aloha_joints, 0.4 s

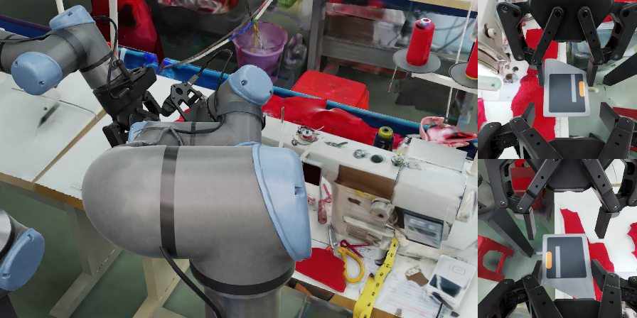R joints -45 -103 -108 -40 124 -61, 412 125 212, -21 58 -79, 94 35 1, 68. L joints -71 -70 -129 -71 60 88, 397 165 222, 17 -47 -87, -94 -34 0, 87. Camera -138 -634 1032, 53 53 -66, 71 -70 0
[-1.236, -1.224, -2.248, -1.232, 1.051, 1.537, 0.99, -0.788, -1.801, -1.892, -0.704, 2.166, -1.060, 0.77]

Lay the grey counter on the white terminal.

[-1.292, -1.263, -2.101, -1.263, 1.127, 1.320, 0.99, -0.868, -1.724, -2.006, -0.634, 2.147, -0.994, 0.46]
